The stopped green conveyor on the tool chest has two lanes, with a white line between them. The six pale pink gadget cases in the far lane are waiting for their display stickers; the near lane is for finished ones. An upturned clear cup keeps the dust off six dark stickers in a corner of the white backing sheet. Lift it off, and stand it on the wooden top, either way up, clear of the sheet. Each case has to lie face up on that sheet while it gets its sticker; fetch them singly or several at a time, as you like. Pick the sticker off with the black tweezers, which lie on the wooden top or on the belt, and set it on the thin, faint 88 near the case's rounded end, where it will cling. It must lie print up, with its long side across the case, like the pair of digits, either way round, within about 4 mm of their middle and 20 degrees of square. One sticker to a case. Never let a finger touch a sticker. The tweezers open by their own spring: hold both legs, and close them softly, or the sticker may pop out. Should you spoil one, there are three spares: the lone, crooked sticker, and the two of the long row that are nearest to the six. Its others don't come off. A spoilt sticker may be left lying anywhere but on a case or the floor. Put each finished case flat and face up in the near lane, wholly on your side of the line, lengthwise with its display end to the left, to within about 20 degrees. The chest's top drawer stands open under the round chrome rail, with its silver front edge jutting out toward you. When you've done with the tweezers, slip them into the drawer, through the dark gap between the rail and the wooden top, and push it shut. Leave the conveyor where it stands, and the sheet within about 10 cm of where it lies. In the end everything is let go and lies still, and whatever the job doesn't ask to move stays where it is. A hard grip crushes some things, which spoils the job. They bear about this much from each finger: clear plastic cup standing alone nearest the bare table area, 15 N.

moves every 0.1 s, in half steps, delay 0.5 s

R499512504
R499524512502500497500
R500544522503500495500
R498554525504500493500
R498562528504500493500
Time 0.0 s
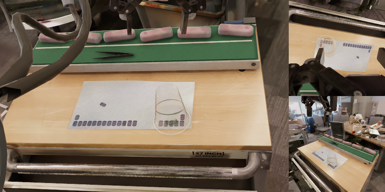C545 R492593371483598489402482494086e461515268

R499562531504500493500
R499562531504500493500
R499560531504502493500
R497560529504502493500
R497560529504500493500
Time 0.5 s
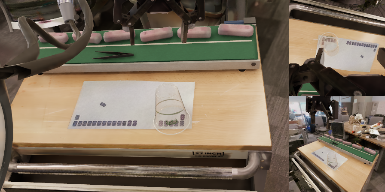C545 R491605376488599492401487493086e461514272

R499562531504500493500
R500562529504500493500
R498560528504500493500
R498552525504500493500
R499536519503500495500
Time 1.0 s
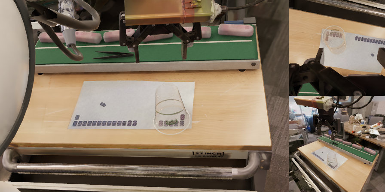C545 R491621384493600496400493493086e462513280

R501528513
R501526510501500498500
R498528511502500497500
R496524509
R498514506
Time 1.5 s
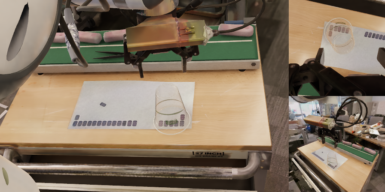C545 R491635389498600499400498493086e463513289

R501512506
R501514506
R501516503
R499516504
R498512503
